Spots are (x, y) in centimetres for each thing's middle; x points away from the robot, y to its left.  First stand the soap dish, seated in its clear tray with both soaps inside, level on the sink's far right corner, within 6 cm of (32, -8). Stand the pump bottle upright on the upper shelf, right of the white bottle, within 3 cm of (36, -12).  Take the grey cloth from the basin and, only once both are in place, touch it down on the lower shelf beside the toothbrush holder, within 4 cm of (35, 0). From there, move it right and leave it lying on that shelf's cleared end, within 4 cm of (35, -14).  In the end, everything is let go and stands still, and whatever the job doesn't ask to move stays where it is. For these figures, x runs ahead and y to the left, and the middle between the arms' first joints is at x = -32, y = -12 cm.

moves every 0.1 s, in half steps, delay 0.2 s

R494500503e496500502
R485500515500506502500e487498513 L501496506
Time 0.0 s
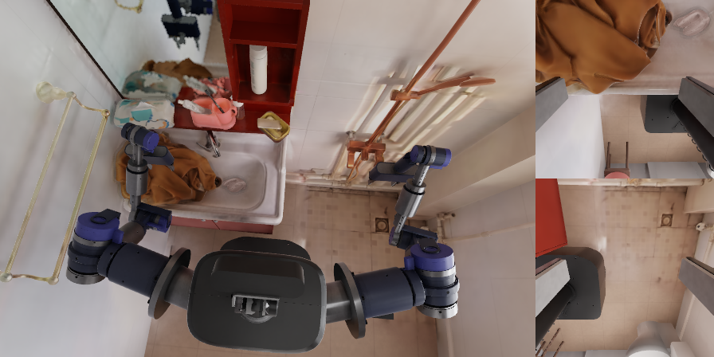C570 R626797349501600502600499493090e630782291 L393798366501600498600499492090e382784312

R464502527500510502500e474496522 L501494506
R443502537500514502500e461494532 L500496504
R426502549500518502500e447490539 L500496504
R408500554500518500500e436486544 L500496504
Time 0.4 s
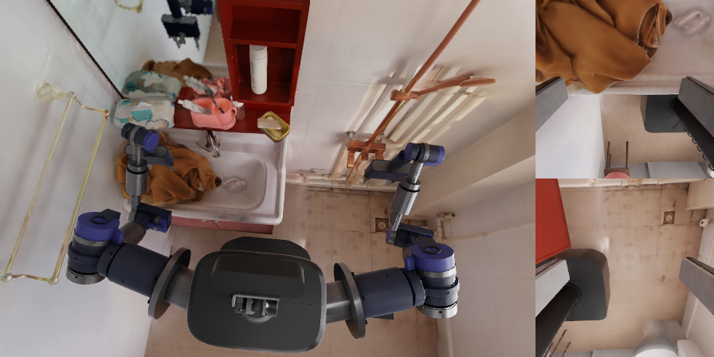C570 R616798354500600501599500484090e623781295 L393798366501600498600499492090e382784311

R395496560500520500500e428480549
R381490563502522498500e420474551
R373482562505524493500e414468550
R367474560507524491500e410462550
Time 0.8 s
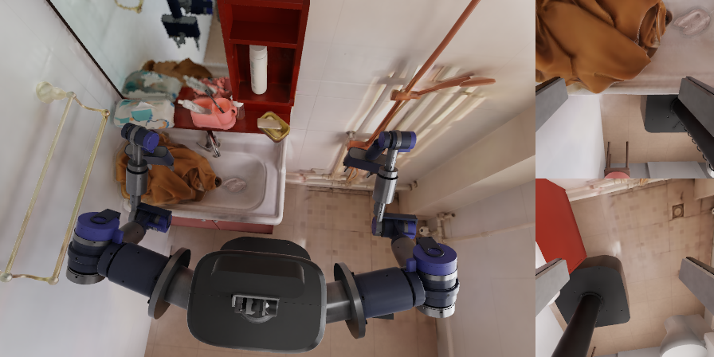C570 R596799365502600501595499469090e609778303 L393798366501600498600499492090e382784311

R367466558511524491500e410456548
R366458556517522488500e411452542
R368450552519522486500e411446538
R376444545523522486500e415442534
